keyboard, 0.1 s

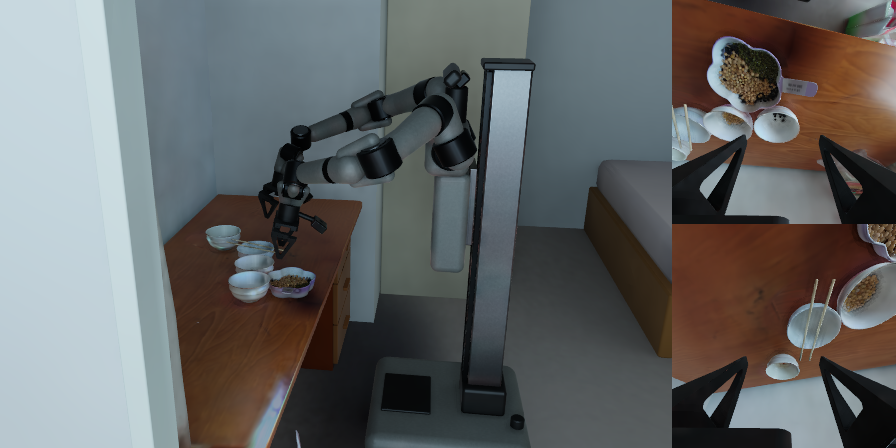R -192 677 1980, -22 97 10, -47 -1 -88, 89. L -151 684 1680, -21 98 0, 2 0 -100, 88. Camera 845, 0 34 94, 100 0 0

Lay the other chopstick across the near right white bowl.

L> z2
